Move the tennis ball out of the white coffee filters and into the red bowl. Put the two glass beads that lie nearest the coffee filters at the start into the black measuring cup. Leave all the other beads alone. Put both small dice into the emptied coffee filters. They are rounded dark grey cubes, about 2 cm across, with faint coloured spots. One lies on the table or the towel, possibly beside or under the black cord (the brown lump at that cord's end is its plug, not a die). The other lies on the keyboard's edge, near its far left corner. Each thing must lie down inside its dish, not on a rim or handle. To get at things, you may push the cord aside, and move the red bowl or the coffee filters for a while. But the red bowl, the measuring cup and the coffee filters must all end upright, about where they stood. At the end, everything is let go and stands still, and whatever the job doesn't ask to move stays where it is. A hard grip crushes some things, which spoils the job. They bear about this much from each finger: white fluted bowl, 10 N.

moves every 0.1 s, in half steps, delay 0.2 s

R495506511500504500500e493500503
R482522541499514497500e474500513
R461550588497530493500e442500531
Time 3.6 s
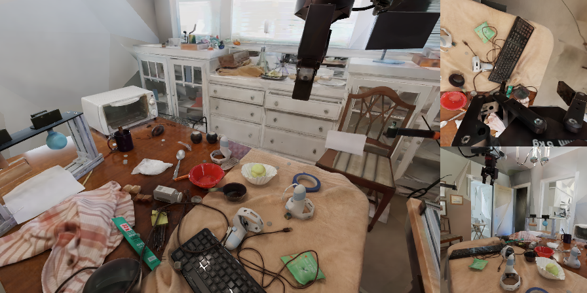C532 R523531325486596476461472412088e646457305

R443586645497550491500e407504550
R434626700497566486500e371512574
R436662747499578480500e345526594
R452626688500558483500e374526576
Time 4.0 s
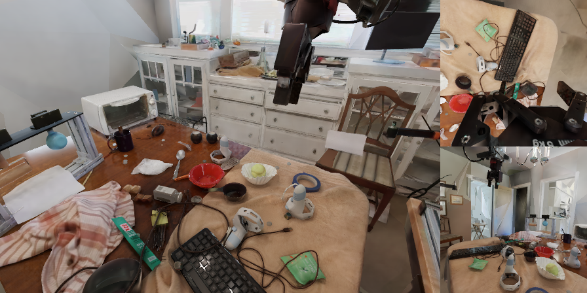C532 R519540340483596477444471422088e638458309

R466648707503564482500e368542589
R485668728506572480500e368558599
R492628680507558483500e402548578
R518658705506562480500e395568592
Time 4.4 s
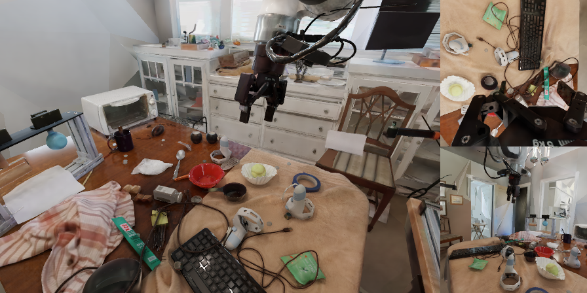C532 R515563371484597482419477446088e621462321

R541680718510568478500e395584602
R532638671510554482500e421570579
R557658678511554481500e422584587
R572660674514554480500e430592587
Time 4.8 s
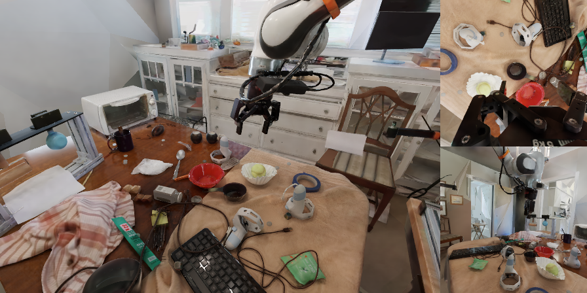C532 R522588400489599489404487474088e608471333

R586660671515554479500e436596585
R586644650514546480500e448592578
R560604610512534486500e462572559
R527556567508520491500e476546535
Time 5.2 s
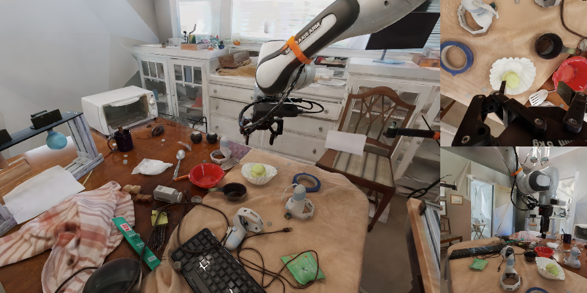C532 R535611423497600496400497499088e600482344

R502518536505510496500
R489496519504504498500
R491488513
R495490511
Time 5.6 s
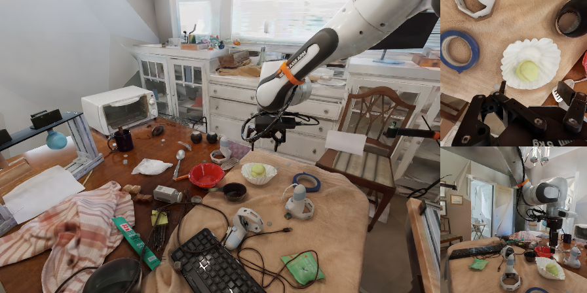C532 R539620430499600499400500506088e596488350

R497494508
R499496504
hold
hold
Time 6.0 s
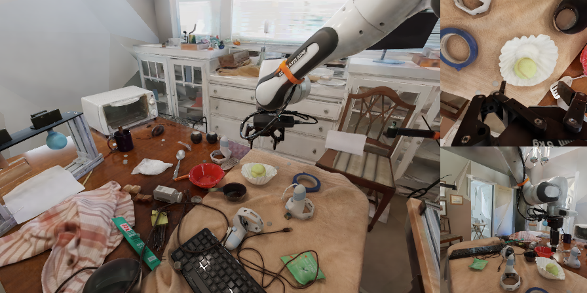C532 R538618431500600500400500507088e596488350

hold
hold
R496520502498504499491
R491538506498506499491
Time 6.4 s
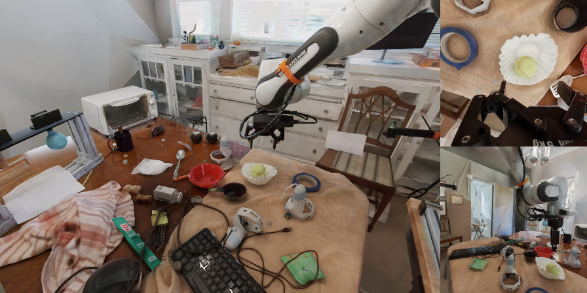C532 R538618432500600501400500507088e596489350

R490562508500508500494
R489578509499506502500
R488584511501506503500
R486584513502506504500
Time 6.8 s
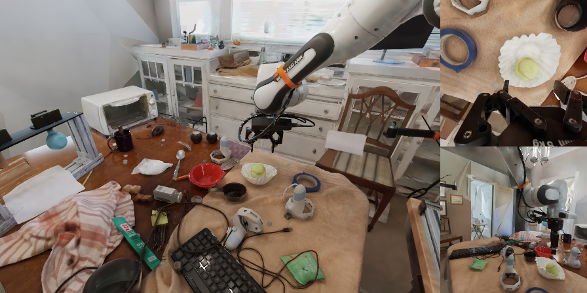C532 R539624431502600499401502510079e594492351

R485574514503506507500
R486566513502506508500
R486554513502504508500
R486546513500504510500
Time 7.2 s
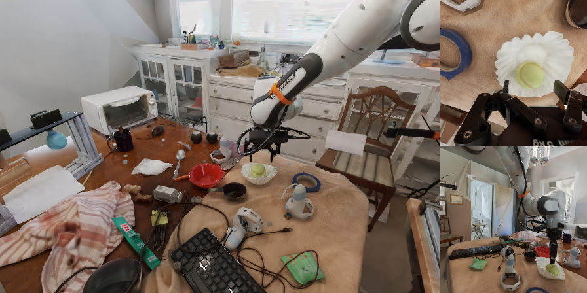C532 R538636431504600500401504511079e591499354

R486530513500504510500
R488526511500504510500
R489524509502502508500
R490520508502502508500
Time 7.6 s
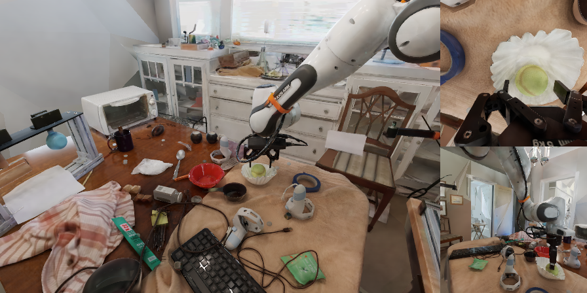C532 R538642432504600499401504511079e589503356

R491520506502502508500
R491522506502502508500
R491518506502502508500
R491518506500502510500
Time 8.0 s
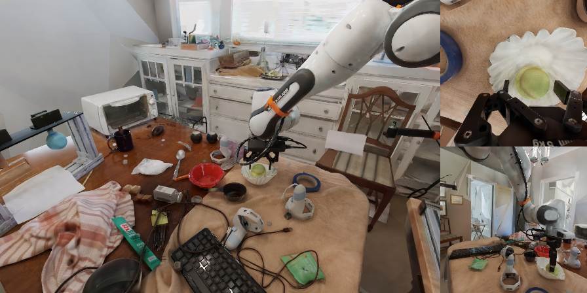C532 R538644432504600499401504511079e589505356

R492518504500504510500
R493514507500504510500
R493510507502502508500
R492506509503502509460
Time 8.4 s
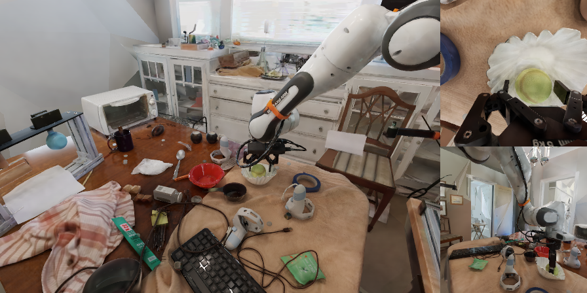C532 R538646431504600499401504512079e588506357

R490504508503502509460
R491504506502502508460
R492504504502502508460
R495504504500500507460
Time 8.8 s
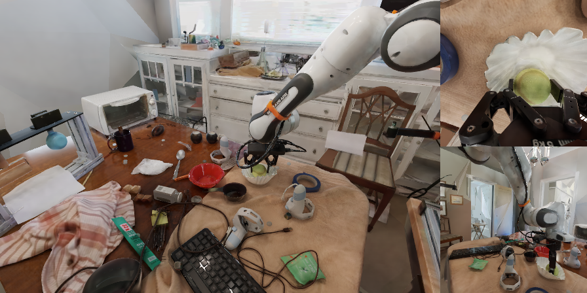C532 R538647432503600500401503512062e588506357

R496504502501498506460
R500504500501498503460
R501504498
R502502497
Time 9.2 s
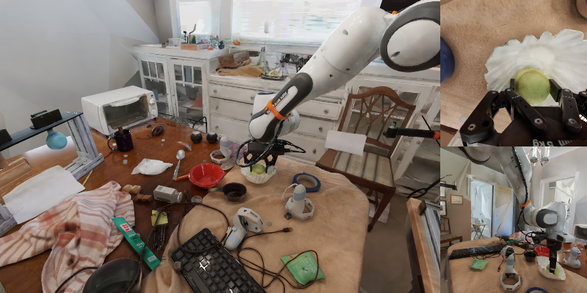C532 R537647432500600500401500513062e589507357

hold
hold
hold
hold
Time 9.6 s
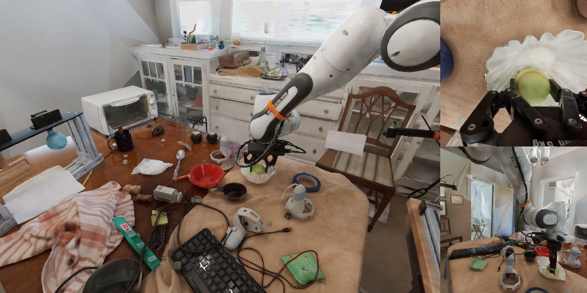C532 R537647432500600500401500513062e589507358

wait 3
R502478497
R502454497
R498412496
R493372495500502500490
R473364493499506502490
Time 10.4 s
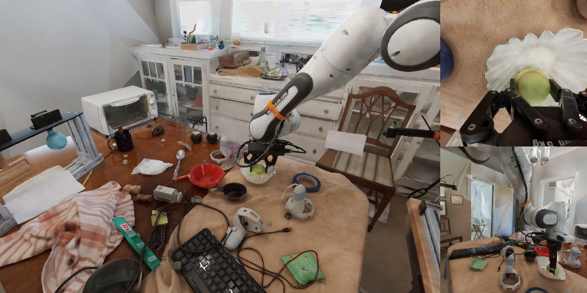C532 R537646433499600501401499513062e589505357

R457372485499510502490
R440402481499516502490
R432432479499520502490
R423456481500522500490
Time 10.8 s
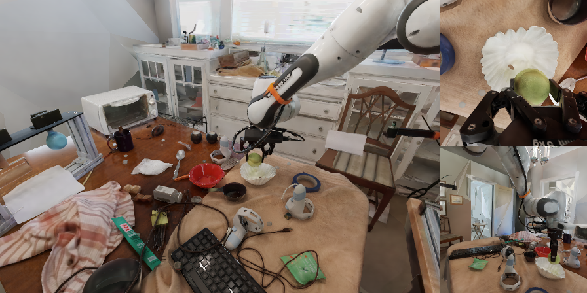C532 R529630433495600502401495514062e590499353

R416468488501524503490
R410478496501526503490
R408488502502526504490
R406496506503524502490
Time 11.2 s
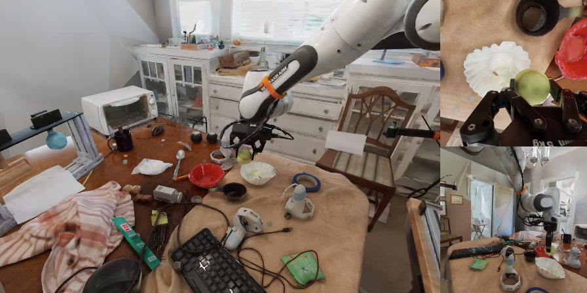C532 R517625428492600504403491522062e588498350

R403502506503524502490
R402506508503524502490
R401510507503524502490
R402514508503522502490
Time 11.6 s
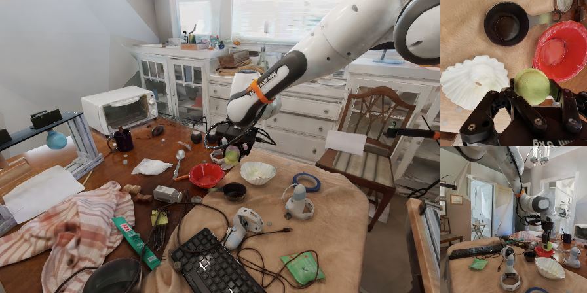C532 R504627427488599506406487531062e583504349

R402520508503522502490
R404528509502520501490
R408534509502520501490
R422542511502514501490
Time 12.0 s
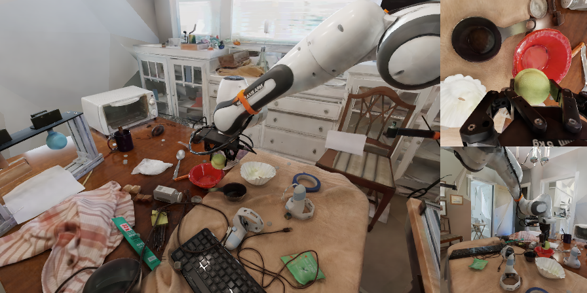C532 R490631425486599509409483538062e578514348

R433546512501510498490
R454532514501508498490
R466528513499506497490
R476522513499506497490
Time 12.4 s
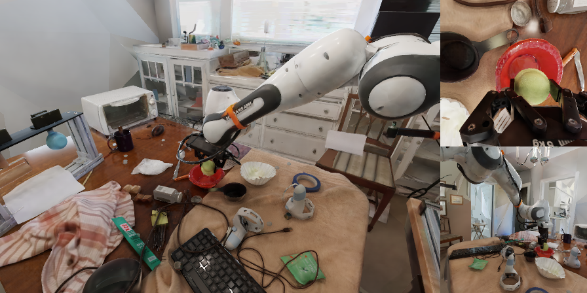C532 R481639425485598510411482542062e575525348

R484512513499506497490
R488510514499506497490
R492508512499506497490
R495504511499506497490
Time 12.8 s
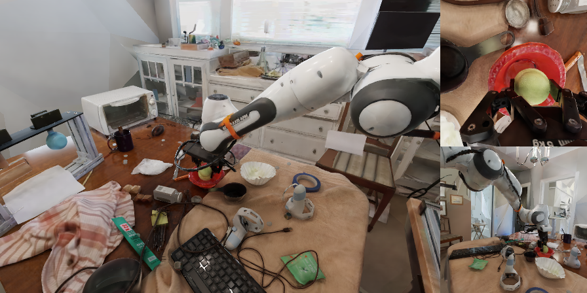C532 R479644425485598510411482542062e574533349

R498502510499506497490
R500500510499506497490
R501496513499506497490
R501496513499506497490
